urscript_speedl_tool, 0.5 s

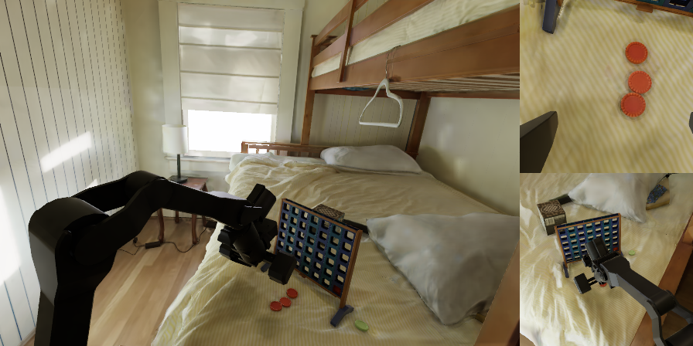R 34 420 519, 34 86 38, 81 -6 -58, 86. Camera 536, 2 31 95, 100 -6 0

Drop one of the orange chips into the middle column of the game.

speedl(in_tool([-0.062, 0.034, 0.131, -0.07, -0.19, 0.05]), a=5)
rq_move(0)
